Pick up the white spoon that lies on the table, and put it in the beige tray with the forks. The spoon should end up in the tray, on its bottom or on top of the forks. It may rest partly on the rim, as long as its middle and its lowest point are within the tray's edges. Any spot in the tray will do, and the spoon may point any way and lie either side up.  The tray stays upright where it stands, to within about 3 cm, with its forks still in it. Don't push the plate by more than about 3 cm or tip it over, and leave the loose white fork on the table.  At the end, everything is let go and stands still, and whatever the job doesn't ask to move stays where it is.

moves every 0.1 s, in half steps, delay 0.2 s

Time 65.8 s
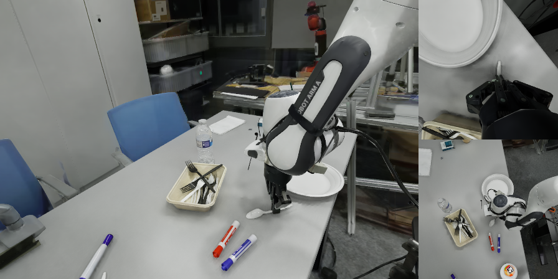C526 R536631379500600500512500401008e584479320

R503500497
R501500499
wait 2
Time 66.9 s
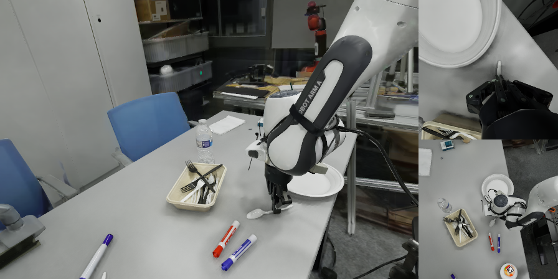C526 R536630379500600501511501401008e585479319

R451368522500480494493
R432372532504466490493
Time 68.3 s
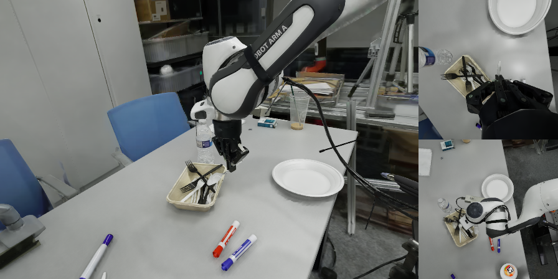C526 R504600393505600508560503420008e580480317

R411546556507466487493
R416554555507464487493
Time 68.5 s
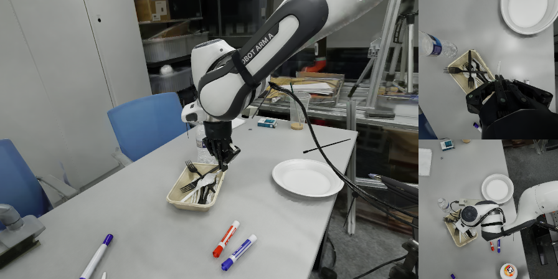C526 R499601396506599509567503426008e577485319

R421558552507466487493
R433562543506474489493
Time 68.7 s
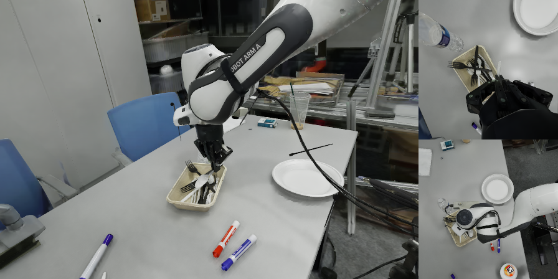C526 R495603398506599511572503431008e574489321

R448560536506484491493
R461556529504492493493
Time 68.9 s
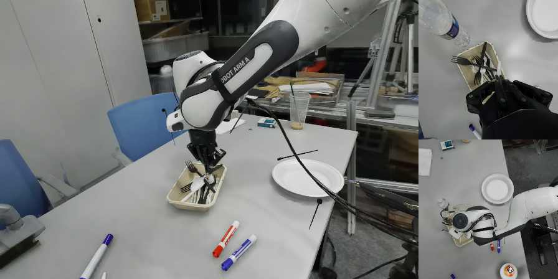C526 R490606400507599512578502438008e571495323

R471548524504494493493
R475538520503496494493
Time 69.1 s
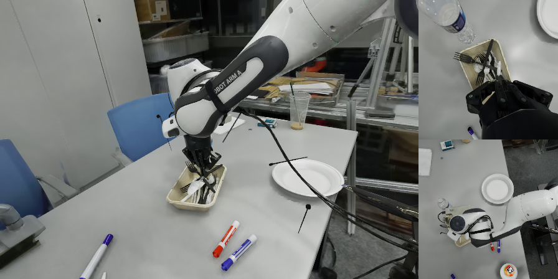C526 R485611403507599513582502442008e568501325

R478532517503496494493
R480528514503498494493
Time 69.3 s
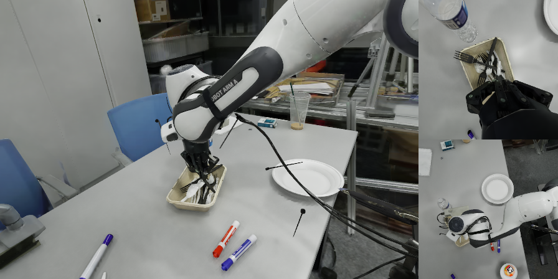C526 R484614404508599513582501443008e567505326

R483526511503498494493
R485528510503498494493
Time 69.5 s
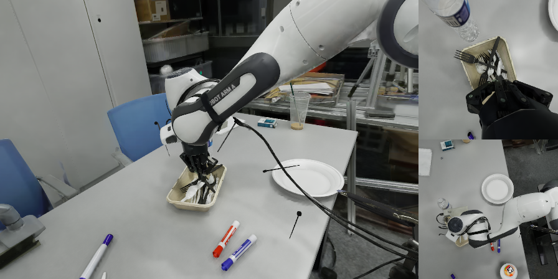C526 R483616405507599514583501444008e566507327

R483526509503498494493
R487522507504498493493
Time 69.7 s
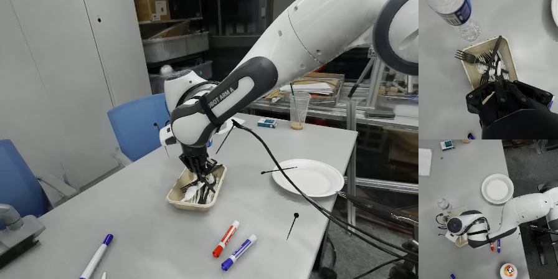C526 R482617405507599514583501444008e565509327

R489516506504498493493
R492512506504498493493
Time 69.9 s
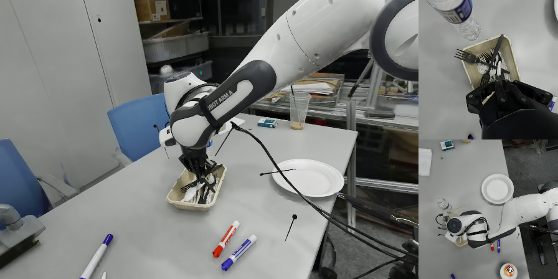C526 R482618406507599514583501444008e565510327

R493510504503500494493
R493510504503500494493
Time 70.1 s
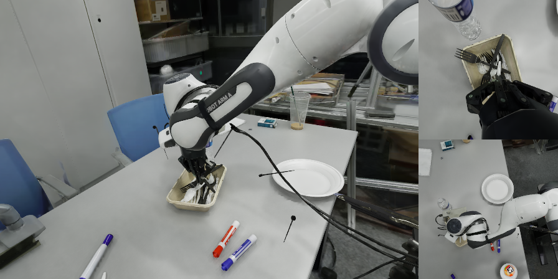C526 R481619406507599514583501445008e565511327

R496510504503500494493
R493510504
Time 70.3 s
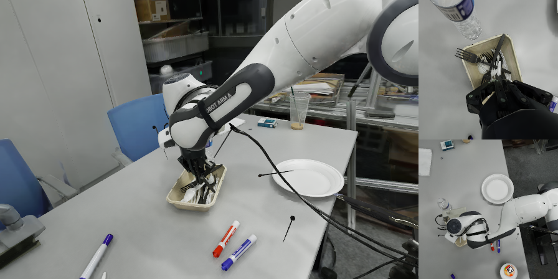C526 R481619406508599514583501445008e564511327

R493506504
R494502503
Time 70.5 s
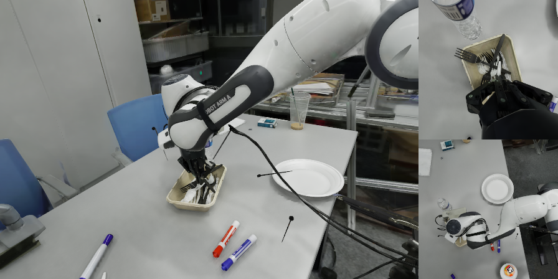C526 R481620406509599514584500445008e564513327

R497498503
R500496503
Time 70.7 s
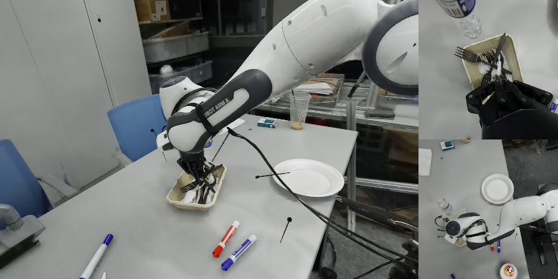C526 R481621406510598515584500446008e563514327

R503496500
hold
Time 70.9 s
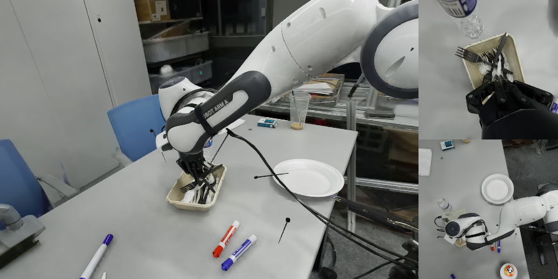C526 R480621406510598515584500445008e563515327

R504500499
R504500499
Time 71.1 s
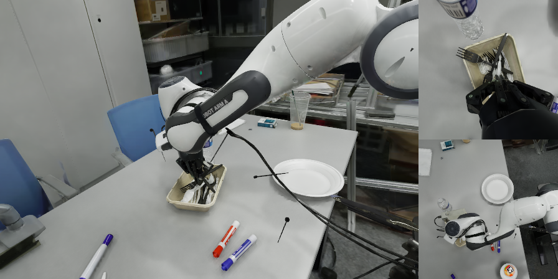C526 R480620406510598515583500445008e563515327

R504500499
R504500499
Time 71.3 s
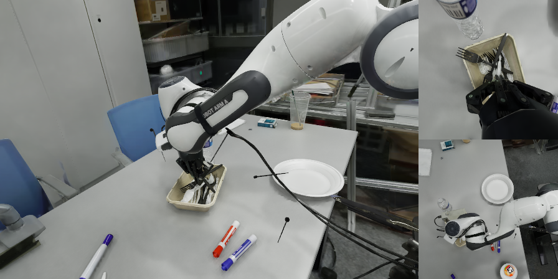C526 R480620406510598515583500445008e563515327

R504500499
R504500499
R504500499500500500525
R504500499500500500525
R503498500500500500523
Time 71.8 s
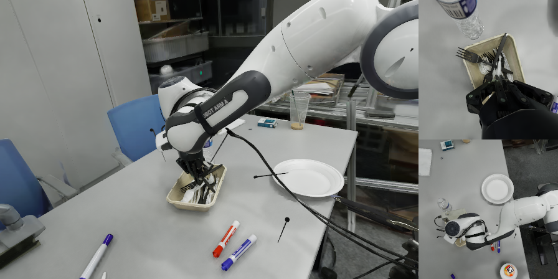C526 R480620406510598515583500445008e563515327

R503498500500500500514
R500496500501500501505
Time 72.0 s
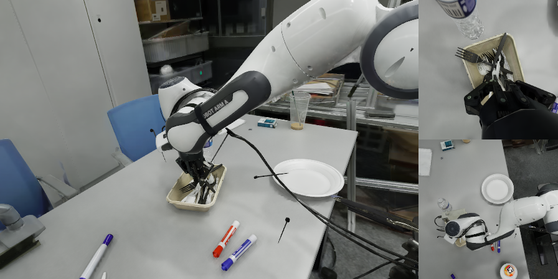C526 R480621406510598515583500445018e563515328

hold
R500496500
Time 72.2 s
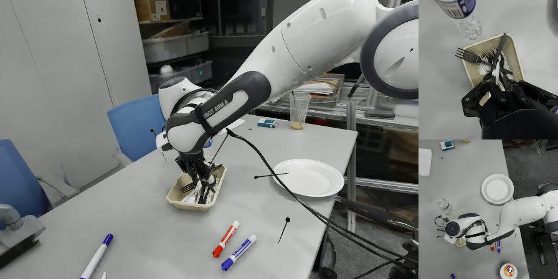C526 R480621406510598515583500445032e563515328

R500496500
hold
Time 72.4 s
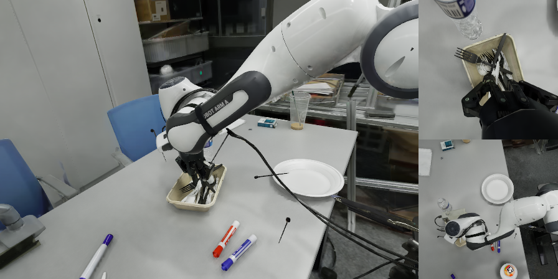C526 R481621406510598515583500445032e563515327

hold
hold
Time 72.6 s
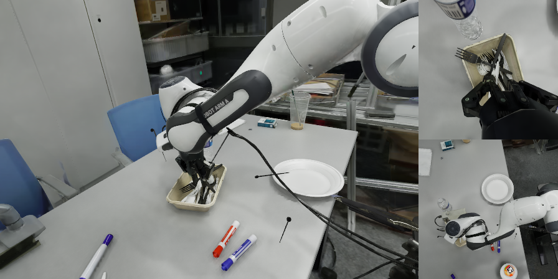C526 R481620406510598515583500445032e563514327

hold
R497480497
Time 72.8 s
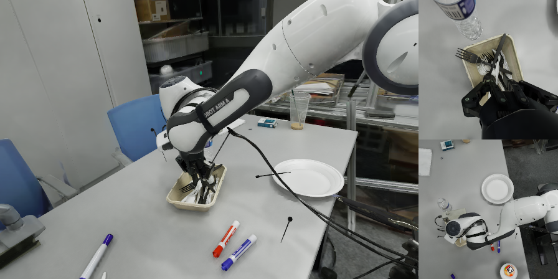C526 R481620406510598515583500445032e563514327

R494458494
R490416487
